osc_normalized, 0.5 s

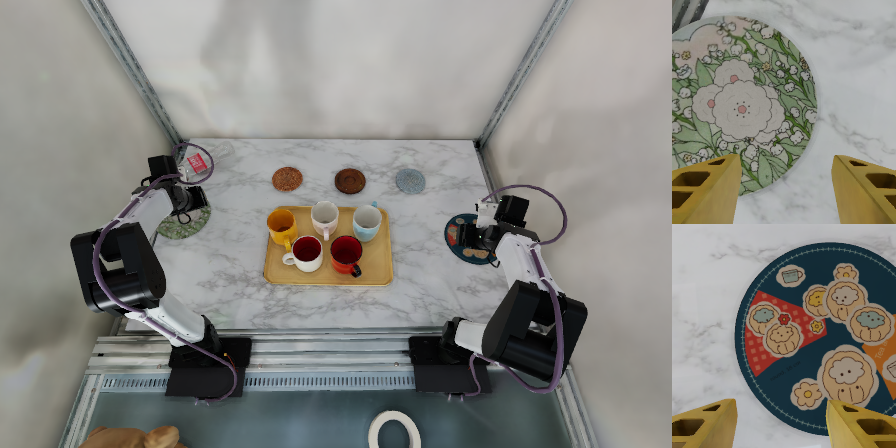R 293 -403 88, 50 -7 -86, -12 -99 1, 45. L 405 419 98, 50 19 -85, 37 -93 1, 45. Camera -109 -6 852, 50 -1 -86, -1 -100 1

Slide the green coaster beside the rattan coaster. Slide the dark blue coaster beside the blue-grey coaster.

[0.000, 0.000, 0.000, 0.000, 0.000, 0.000, 0.00, -0.002, -0.002, 0.000, -0.003, 0.011, 0.000, 0.02]
